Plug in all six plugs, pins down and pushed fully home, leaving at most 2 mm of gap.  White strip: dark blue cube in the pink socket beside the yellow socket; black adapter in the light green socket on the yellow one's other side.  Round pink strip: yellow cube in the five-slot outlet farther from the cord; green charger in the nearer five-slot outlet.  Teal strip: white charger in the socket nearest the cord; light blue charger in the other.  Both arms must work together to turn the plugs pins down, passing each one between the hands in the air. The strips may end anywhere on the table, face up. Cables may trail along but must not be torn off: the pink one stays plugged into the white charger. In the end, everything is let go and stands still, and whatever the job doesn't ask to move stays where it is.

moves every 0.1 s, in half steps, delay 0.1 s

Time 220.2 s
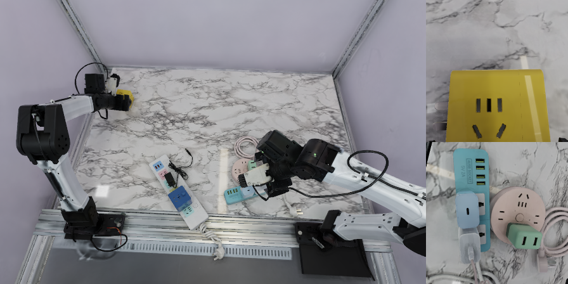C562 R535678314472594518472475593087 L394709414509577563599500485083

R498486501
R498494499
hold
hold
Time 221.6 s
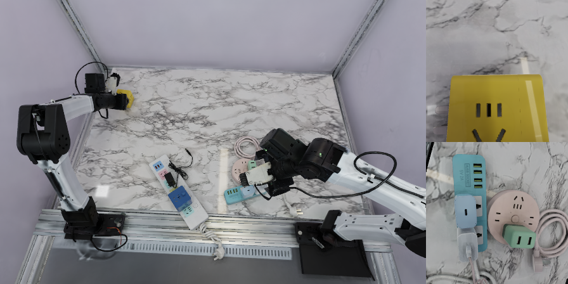C562 R534676315470593518472473592087 L394709414509577563599500485058

R478480519498494508500 L526428491500502492490
R470474527495492511500 L550414491504506485490
R464472531493488510500 L573402493510508480490
R461470535494486513500 L590404496512512472490
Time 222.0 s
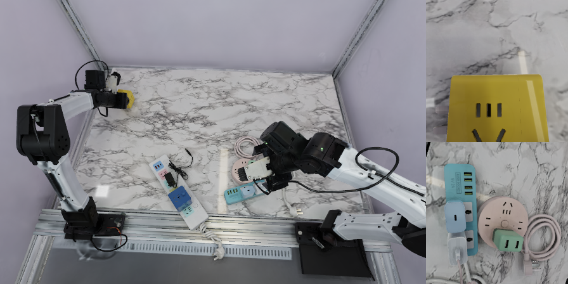C562 R531672318465592518472471592087 L397706413511580559599498485058

R459466536494482515500 L599412497513512468490
R458464538495482517500 L601422495512514464490
R468476526494484513500 L576434494510510472490
R467478528496482515500 L579434493509510469490
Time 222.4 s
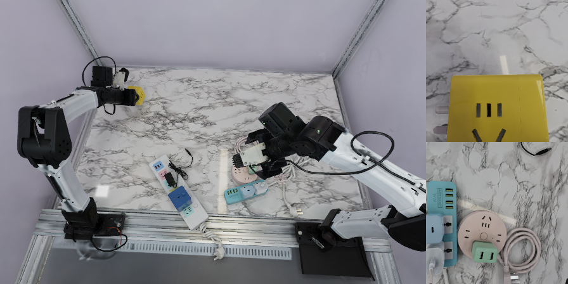C562 R526665325457589515470470590087 L410700412523577559597487480058

R466478532496482515500 L582430490509512467490
R460470545497480520500 L595426487510514465490
R466480534498484516500 L580426489511512470490
R467498522498486514500 L582424488511514468490
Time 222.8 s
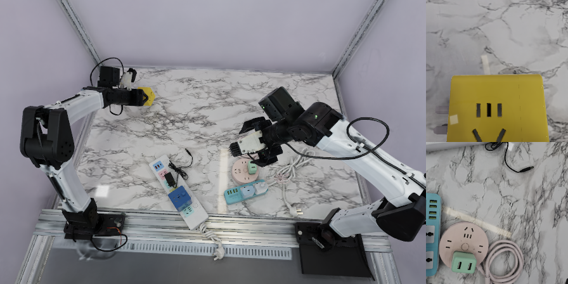C562 R521660331450585512467468589087 L421699410534576556594476476058

R465512515499486512500 L583424486511514468490
R457514521501488513500 L595422481510516463490
R462516523501490511500 L577424486511512470490
R468516518500494508500 L583424480511514468490
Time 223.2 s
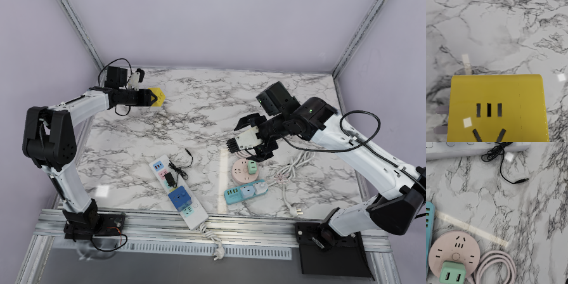C562 R518661333446584509463467587087 L433697407544573552590465473058

R474512511502496509500 L582424475510516465490
R477514508500498506500 L592424470508518463490
R480518505 L574430473507516469490
R487520503 L577434463505518468490
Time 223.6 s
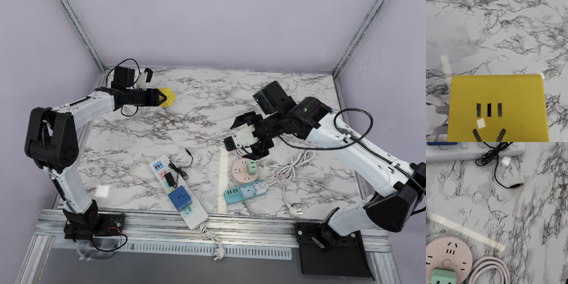C562 R515661335443582509463465586087 L444693404555568549584455469058

R489522501 L576438459501518467490
R492522500 L586434452500520465490
R492524500 L570438459502516469490
R492524500 L572438450500520469490
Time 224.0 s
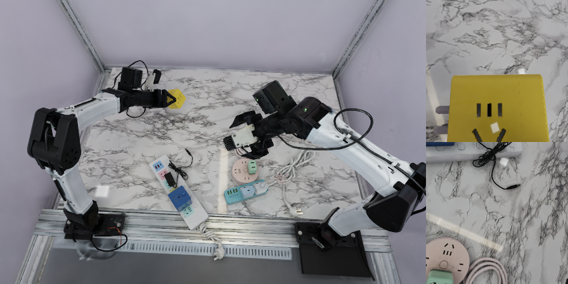C562 R515661336443581510463464586087 L455691399564564542577445466058

R492522500 L571440445499520466490
R494514498 L578440437495522465490
R496504499 L561444446498518470490
L565442439498522470490
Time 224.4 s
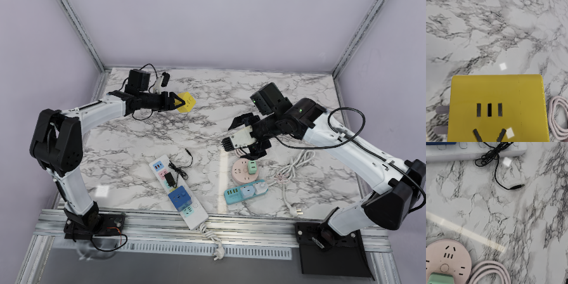C562 R514664336443582508463466586087 L465689393573559535569436465058

L564440435496522470490
L571440426493526467490
L557442439496522470490
L556442433494524471490
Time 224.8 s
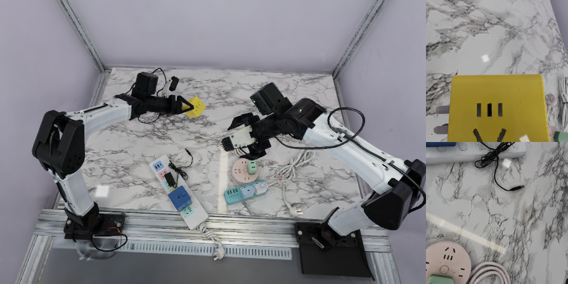C562 R514664336443582508463466586087 L473687387579555527561429465058

L554444428492524471490
L561444415490526470490
L547446430493522473490
L547444422493526473490
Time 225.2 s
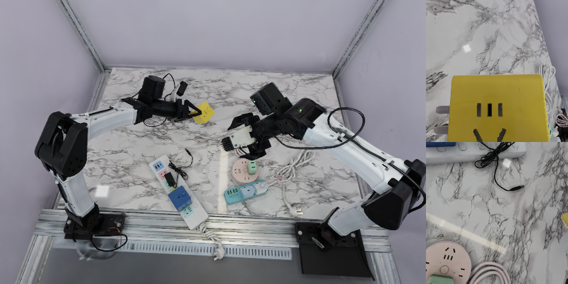C562 R514664336443582508463466586087 L481685379585550516552422466058

L545440421491526473490
L546440411487530471490
L533444428492524475490
L533446418491526474490
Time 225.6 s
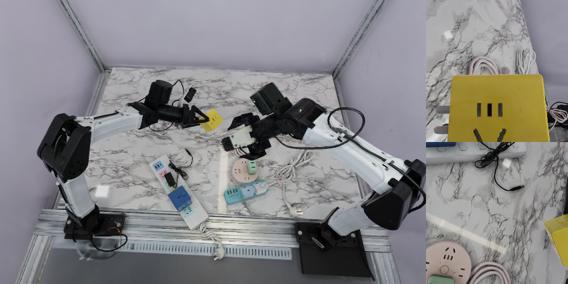C562 R514664336443582508463466586087 L490683368590544503542415468058

L533446414488528476490
L536444402484532475490
L536442396484534475490
L529446396484534477490
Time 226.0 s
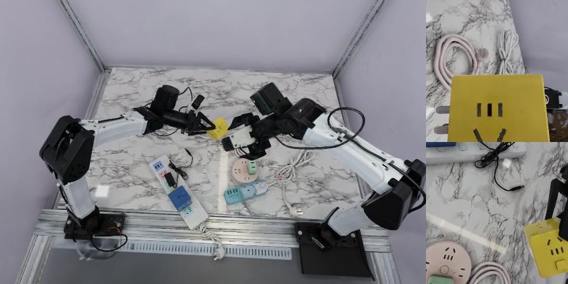C562 R514664336443582508463466586087 L496681358592538491535410473058

L520450406485530479490
L512450422487526480490
L504450441493522481490
L498452448495520482490
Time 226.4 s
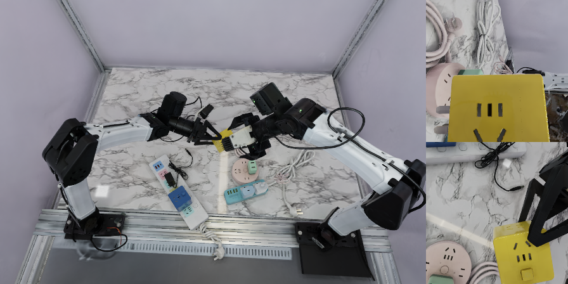C562 R514664336443582508463466586087 L502680347592533478528406478058

L497454451496518484490
L495458451498518485490
L495460451498518485490
L495460453498516485490
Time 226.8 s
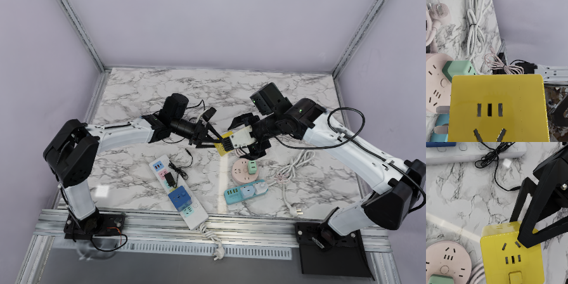C562 R514664336443582508463466586087 L503679343591530473525405481058

L494460455498516485490
L494460457498516485490
L492460460500516485490
L489460466501514488490
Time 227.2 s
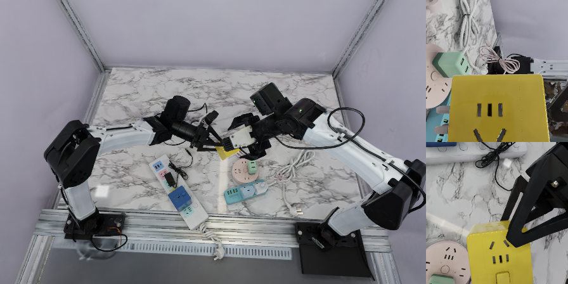C562 R514664336443582508463466586087 L504678340591528469523404483058

L487464471503512488490
L487464473503510488490
L486464475503510488490
L486464475503510488490
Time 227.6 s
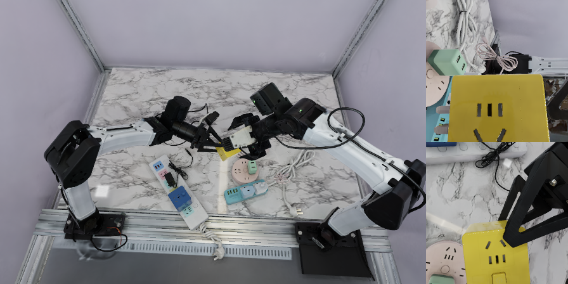C562 R514664336443582508463466586087 L504678339591527468523404483058

L489468478503510488490
L494478486502506492490
L498494493
L501506498
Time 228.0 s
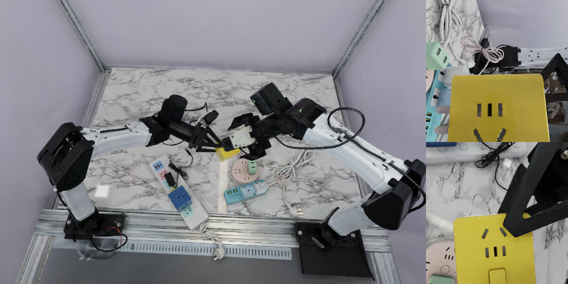C562 R514664336443582508463466586087 L503673336591523464517403481058

L499508502
L501506502
L501506502
L501506502
L501506502
L501506502
L501506502
L501506502
L501506502
L501506502
L501506502
L501506502
L501504502
L501504502
L501504502
L501504502
R487512494495496496500 L501504502
R476524489491492493500 L499504502
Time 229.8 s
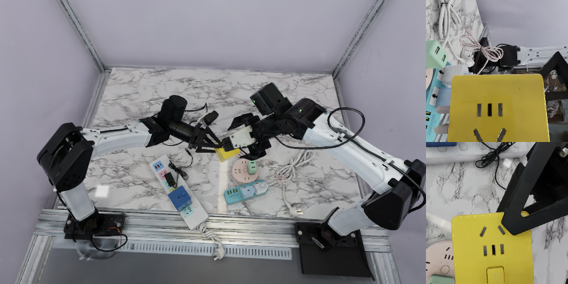C562 R514664336443582508463466586087 L503673336590523464517403481058

R470530487488492490500
R468536495490492491500
R472536503490496491500
R477532506491496493500
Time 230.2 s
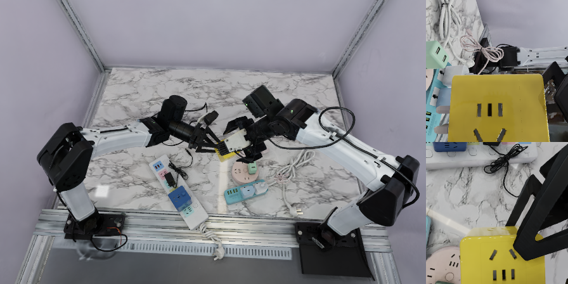C562 R511667333445584503458470586087 L503673336591523464517403481058

R479526507495498496500
R483520508
R486522506495498496500
R487526511495500496500
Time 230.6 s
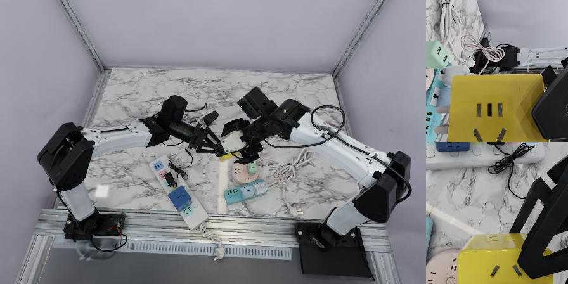C562 R509669333447585501457472586087 L503673336591523464517403481058

R486530513493500494500
R486528513495500496500
R487520511
R489514509
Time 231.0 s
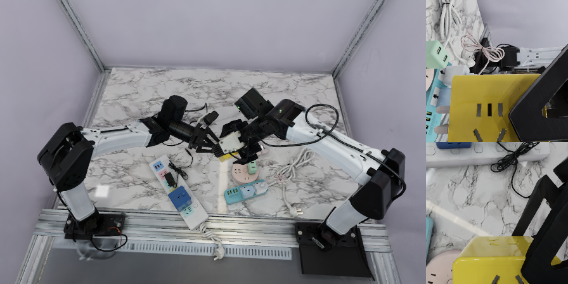C562 R508672333448586499456475586087 L503673336591523464517403481058

R489512509
R489512509
R490510507
R492504506
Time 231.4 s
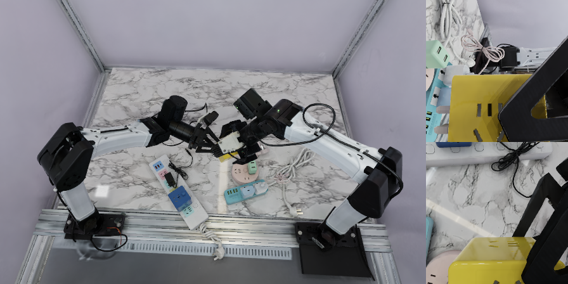C562 R508673334449586498456476587087 L503673336590523464517403481058

R495496505
R495494503
R498496501
hold
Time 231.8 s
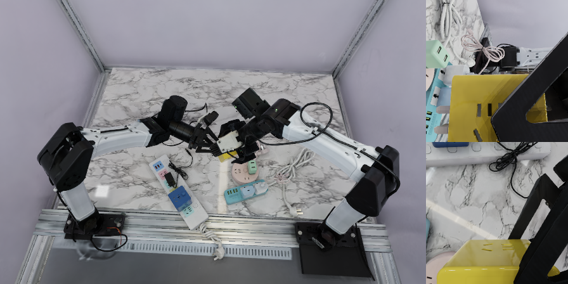C562 R507673335449586499456475586087 L503673336590523464517403481058

hold
hold
R501502498498500499460
R501502498498500499460
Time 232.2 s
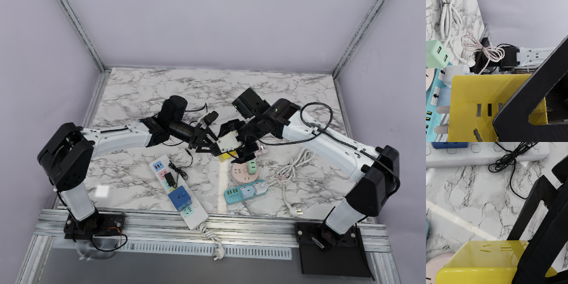C562 R507673335448586498456475586080 L503673336590523464517403481058

R502502499499500498460
R502502499499500498460
R502502499499500498460
R502502499499500498460
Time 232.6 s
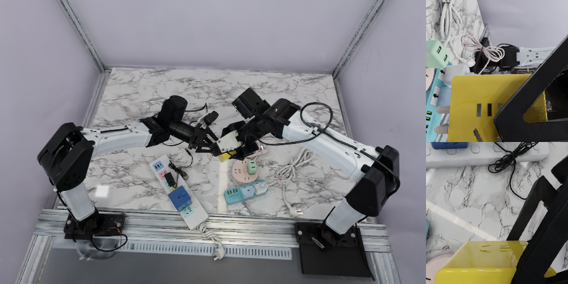C562 R507673335448586498456475586059 L503673336590523464517403481058

L500500500501500498524
L500500500502500501524
L502500501502500501523
hold
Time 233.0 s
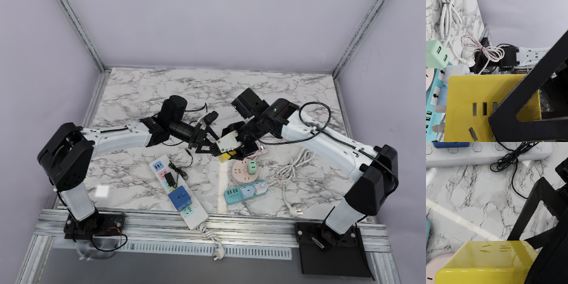C562 R507674334450586497456477587059 L503673336590523464517403481080

R499490502
R498490501
R498490501
R499492502 L498500501
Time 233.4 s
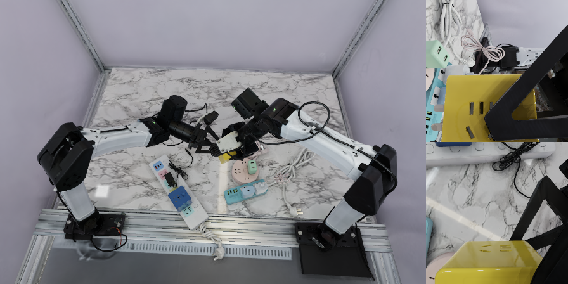C562 R507674334450587497456478587059 L503673336590523464517403481081

R499492502 L495498503
R499494502 L487494509500496500500
R499494502 L478490512501494498500
R499494502 L467486516501490498500
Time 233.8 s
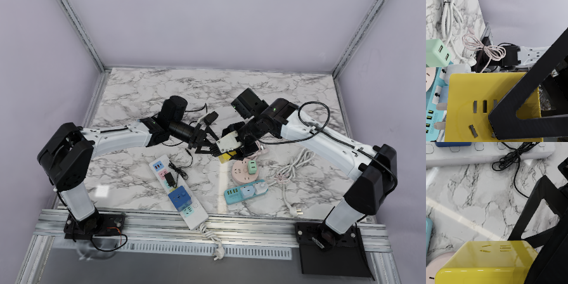C562 R507674334450586497456478587059 L502674336590523464517403481081

R499494502 L455484521501488498500
R507496506500504500490 L441474525503484497500
R515500513496510499490 L437466526504484495500
R537508525490520493490 L431466522504486495500
